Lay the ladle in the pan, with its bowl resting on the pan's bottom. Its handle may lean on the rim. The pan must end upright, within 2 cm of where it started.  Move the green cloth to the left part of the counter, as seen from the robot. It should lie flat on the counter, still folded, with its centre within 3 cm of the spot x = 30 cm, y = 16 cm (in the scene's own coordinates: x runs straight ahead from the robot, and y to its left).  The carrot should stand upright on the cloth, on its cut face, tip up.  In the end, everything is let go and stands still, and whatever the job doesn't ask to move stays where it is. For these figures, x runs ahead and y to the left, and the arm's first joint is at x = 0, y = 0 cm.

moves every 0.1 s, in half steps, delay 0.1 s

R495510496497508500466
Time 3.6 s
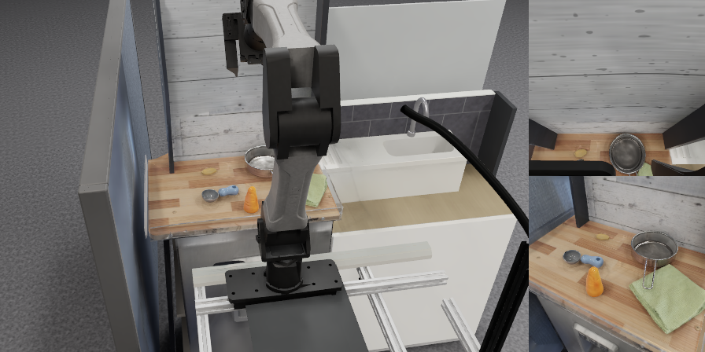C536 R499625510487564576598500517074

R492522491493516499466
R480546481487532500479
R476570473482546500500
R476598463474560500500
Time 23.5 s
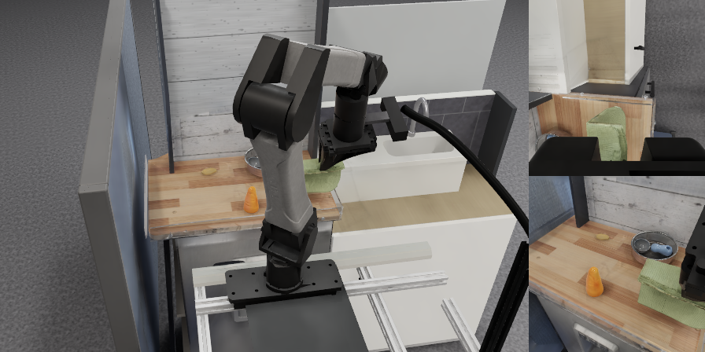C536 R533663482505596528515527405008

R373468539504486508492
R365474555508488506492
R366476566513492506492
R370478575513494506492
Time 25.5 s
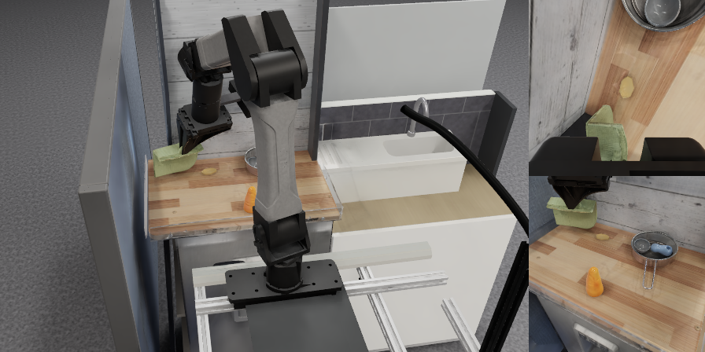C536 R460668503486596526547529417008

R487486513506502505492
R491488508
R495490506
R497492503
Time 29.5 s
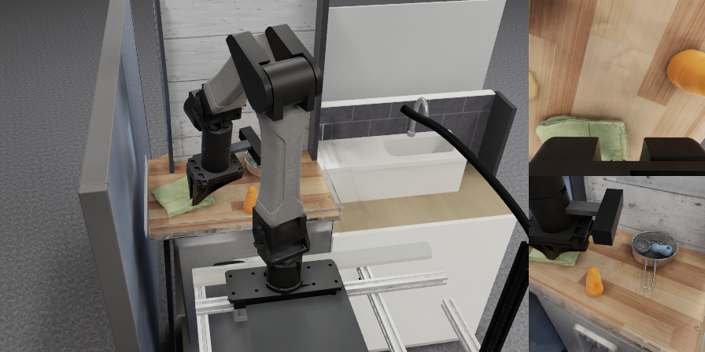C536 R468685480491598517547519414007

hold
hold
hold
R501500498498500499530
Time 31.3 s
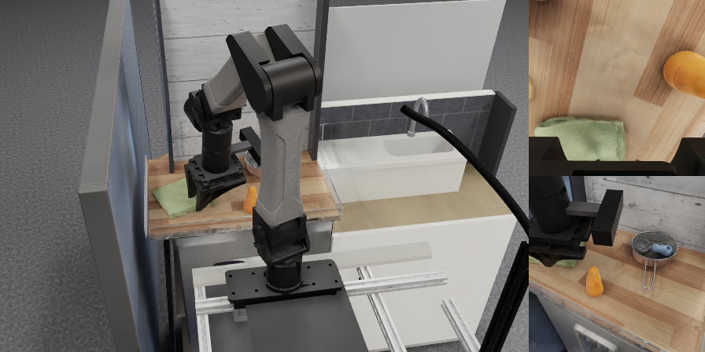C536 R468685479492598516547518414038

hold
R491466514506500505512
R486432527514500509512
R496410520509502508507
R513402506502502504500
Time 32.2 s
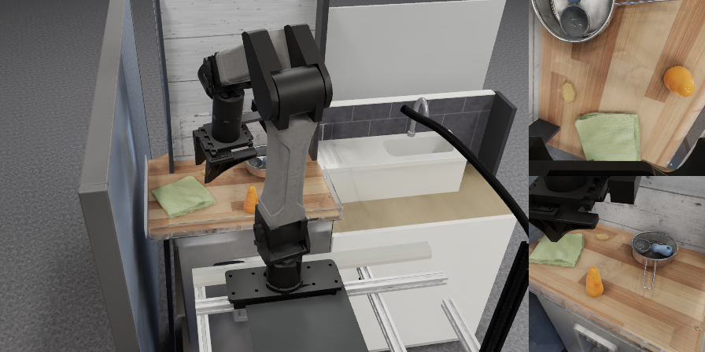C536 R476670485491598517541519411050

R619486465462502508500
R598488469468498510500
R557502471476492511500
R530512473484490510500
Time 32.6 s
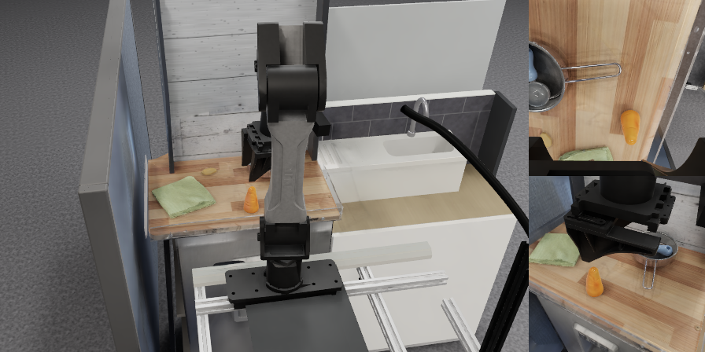C536 R497668484491600501531504405050

R508510478490490510500
R499504486494492508500
R496502489495494506500
R495502491496496505500
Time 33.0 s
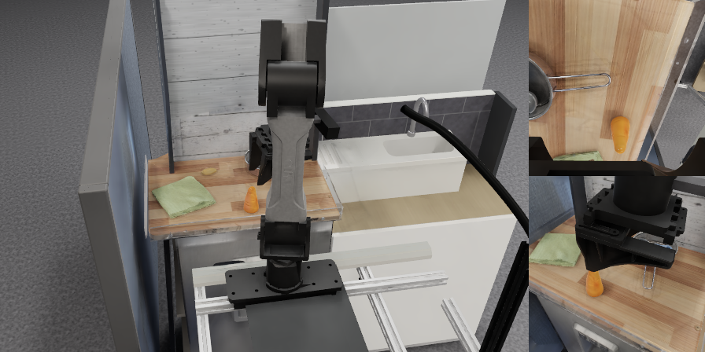C536 R500669482489599496534500406050

R495500493
R497500495
R497500495
R498500496
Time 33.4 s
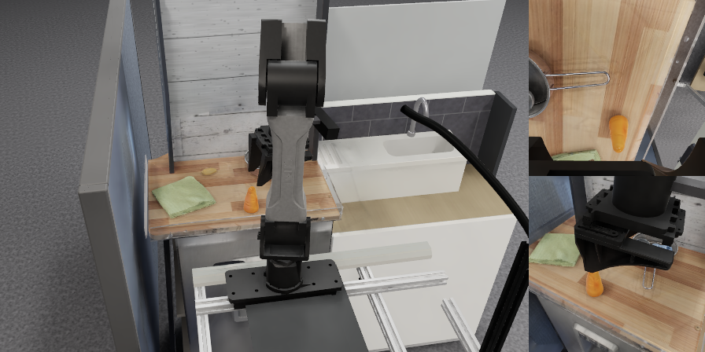C536 R500669482488599495535499406050

R500502497
hold
hold
hold
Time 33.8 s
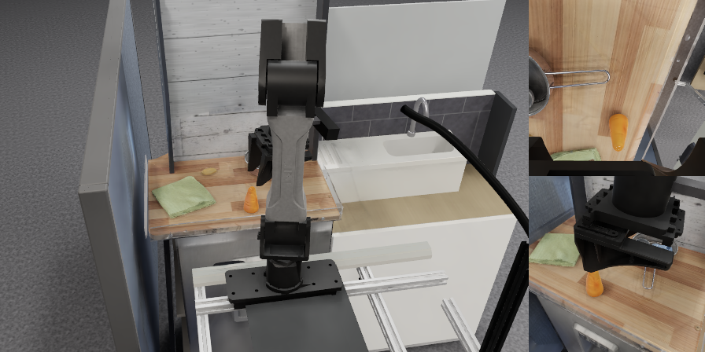C536 R499669482487599495536500407050

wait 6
R498520496
R497540497
R494556498
R493562505
R493552515508500499500
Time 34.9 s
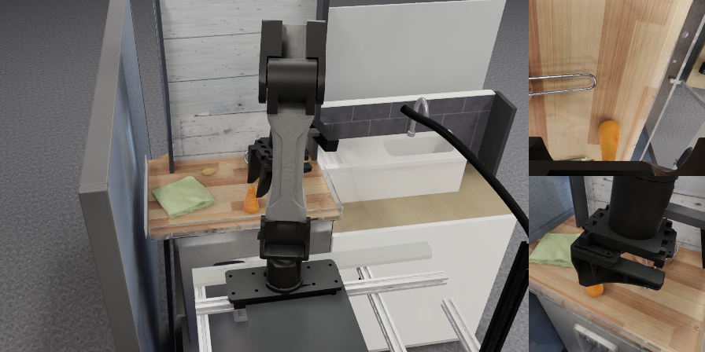C536 R499676478487599490536495407050

R492542519511502499500
R492528522511502499500
R491522521510500500500
R493512518508500499500
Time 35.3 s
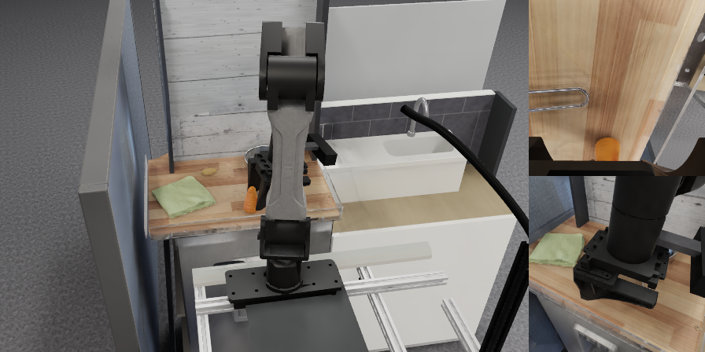C536 R499683478487599491535497407050

R493506515506500499500
R493500512
R492500509
R492500509
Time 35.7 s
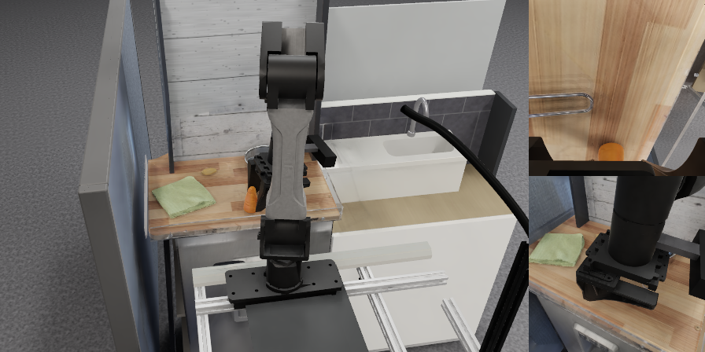C536 R499684479487599493535498407050

R492498509
R495498509
R498498506
R501498506
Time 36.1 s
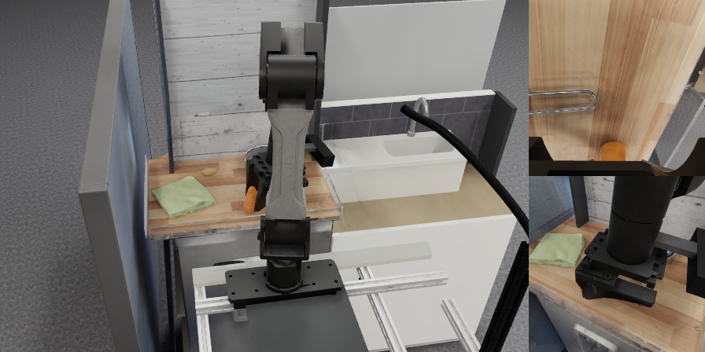C536 R498684479487599493536498407050

R501498506
R499498504
R500498503
R500498503
R500498503
R500498503
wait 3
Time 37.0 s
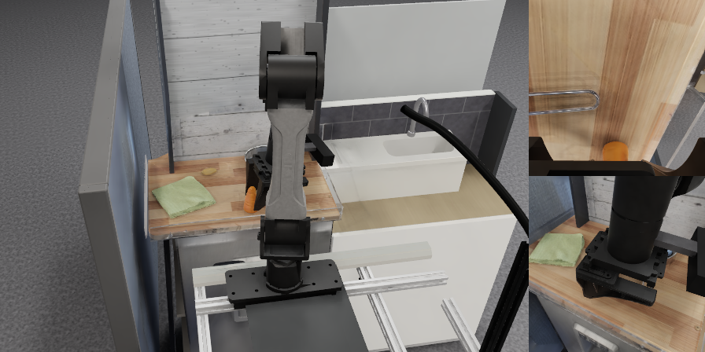C536 R498684480487599494535499406050

hold
R502500501500500500463
R502498501500500500463
R500500500500500500477
R501500498500500500491
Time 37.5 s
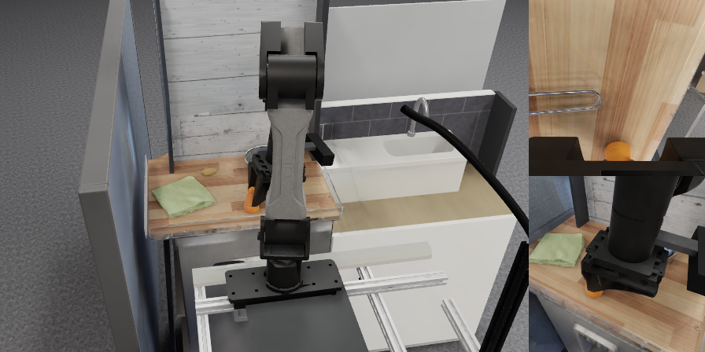C536 R498684480487599494535499406023

R501500498500500500491
R500500497500500500491
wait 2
R498472512507500501490
R499444527516500500490
R479424526513504500490
R461416517507506501490
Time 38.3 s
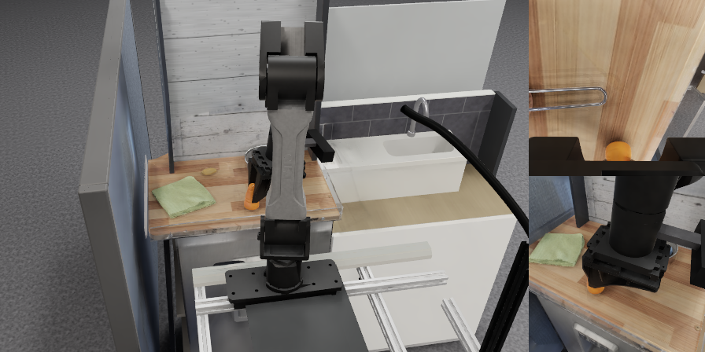C536 R498680482487599497535502406022

R421444505496512502490
R395472499487518503490
R375494502486524501490
R368504514484530500490
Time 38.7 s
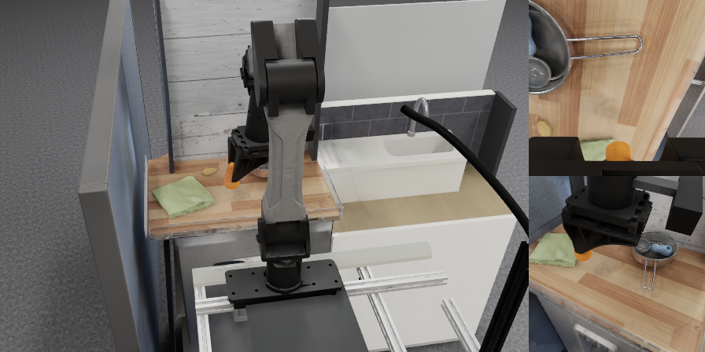C536 R485672485487599500535505406022

R381510522490532500490
R395510531494534501490
R430524526497528500490
R454538525499524502490
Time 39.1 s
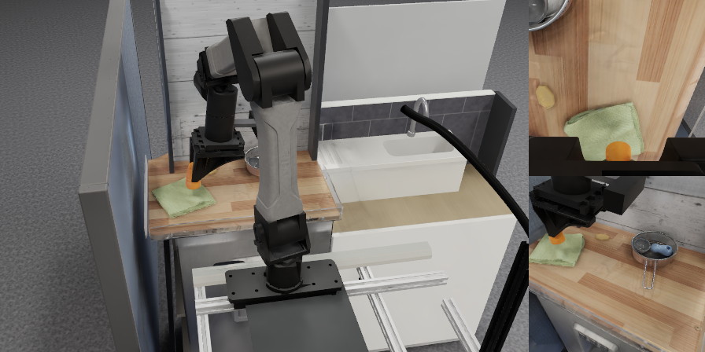C536 R466674487488599496527500404022

R478544518499516502490
R488544511500512500490
R493538502500506500490
R497534497
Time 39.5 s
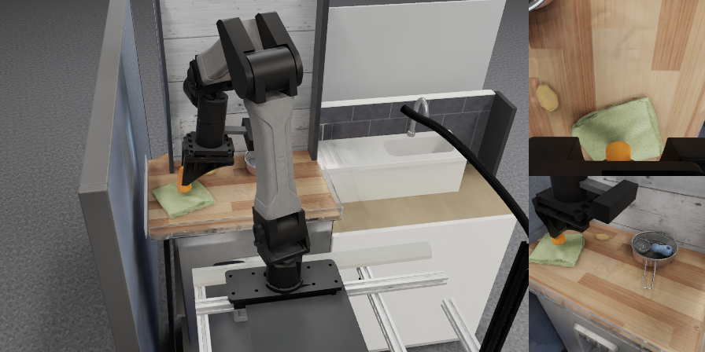C536 R462678490487599497520500402022

R500524497
R500518497
R502514494
R503514493
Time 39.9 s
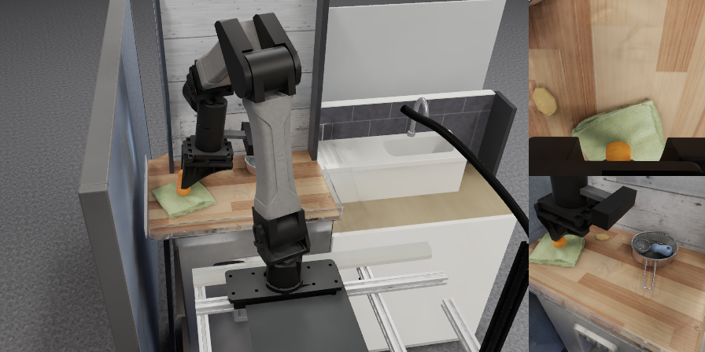C536 R461681490487599498519501402022

R503514490
R503514490
R502512491
R501508496
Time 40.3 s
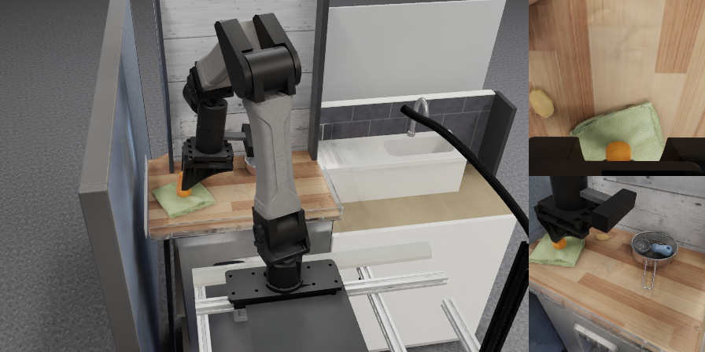C536 R461682490487599498519500402022

hold
hold
R500502500500500500534
R500502500500500500534
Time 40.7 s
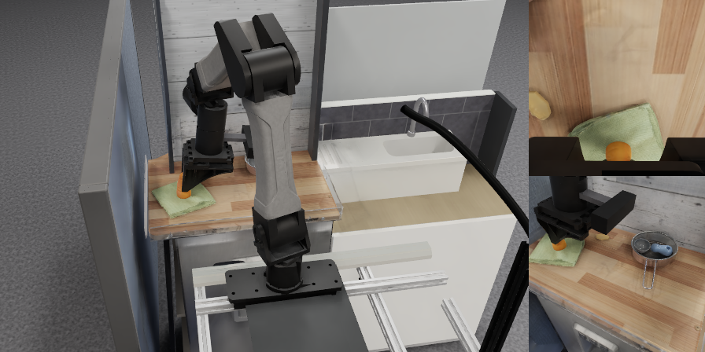C536 R461682489487599497518500402026

R501502498500500500526
hold
R494468513507500503500
R489440527512500507500
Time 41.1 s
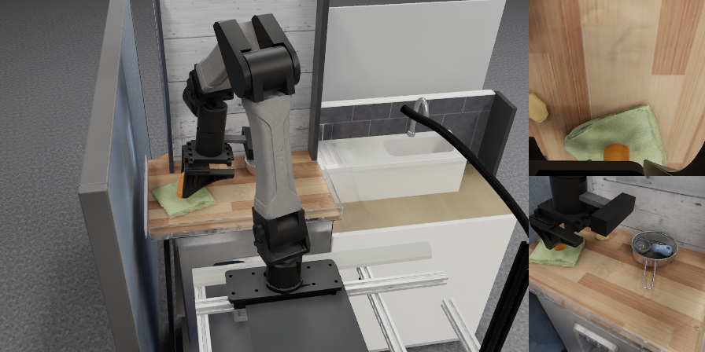C536 R462683489487599497518499402056

R494416521511500506500
R500396513509500505500
R511398496503500503500
R521410481498500499500
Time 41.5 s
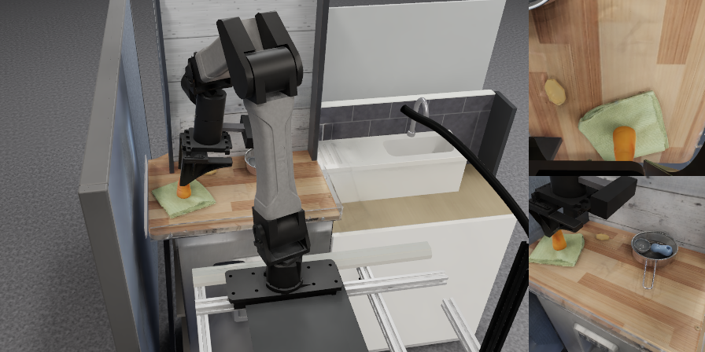C536 R460675491486599500518502402056

R523434475494500498500
R523450475493500497500
R517462485
R512466494
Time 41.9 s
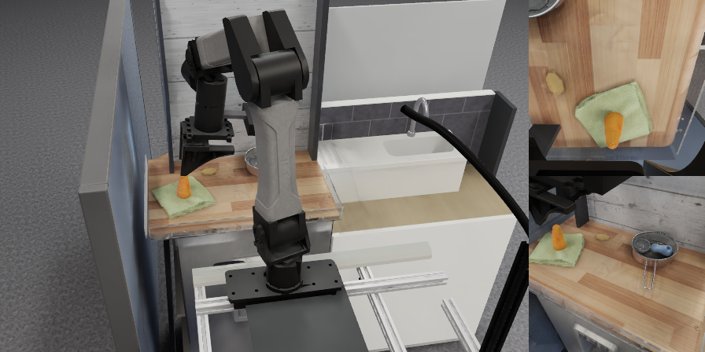C536 R462668488487599497518499402056

R509468502
R506468508507500503500
R504468511507500503500
R504468511507500503500
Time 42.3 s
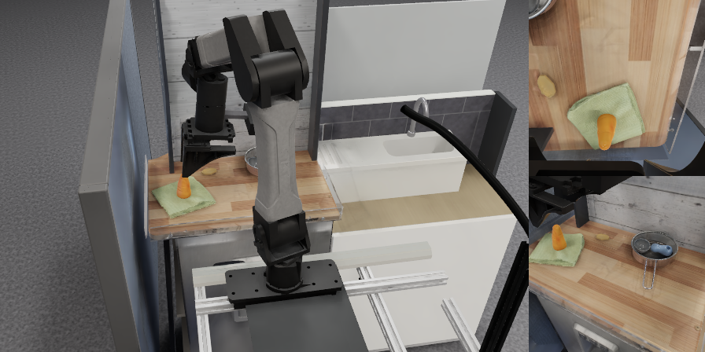C536 R463667486489599493518496402056

R502474510507498503500
R502484504
R503496500
hold
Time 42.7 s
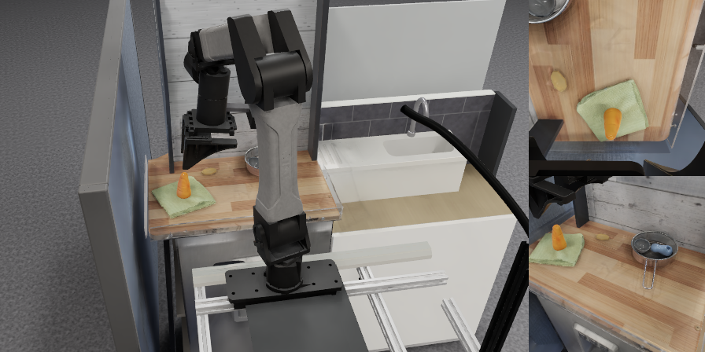C536 R463664488487599497518500402056

hold
hold
hold
hold
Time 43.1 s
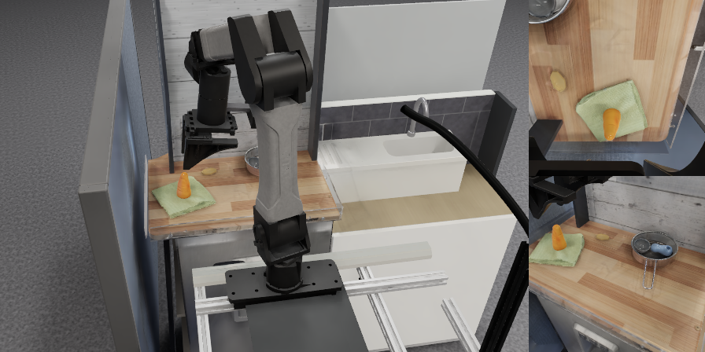C536 R464663488487599497519499402056

hold
hold
hold
hold
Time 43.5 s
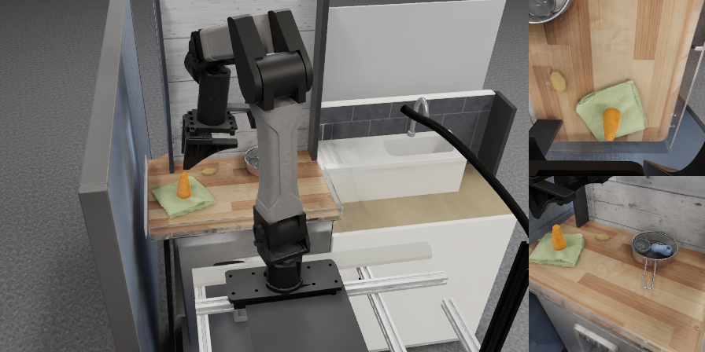C536 R464663488487599497519499402056

hold
hold
hold
hold
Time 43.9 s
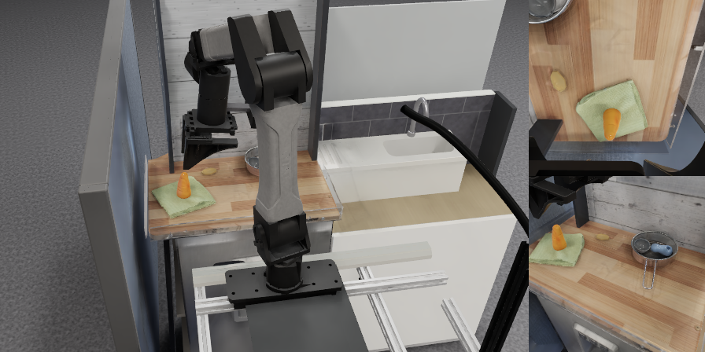C536 R464663488487599497519499402056

hold
hold
hold
hold
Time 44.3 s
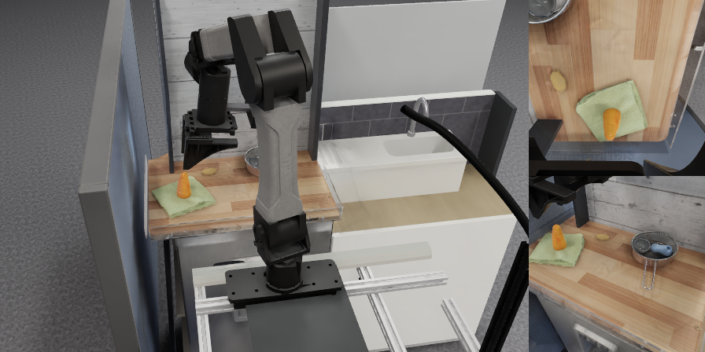C536 R464663488487599497519499402056

done
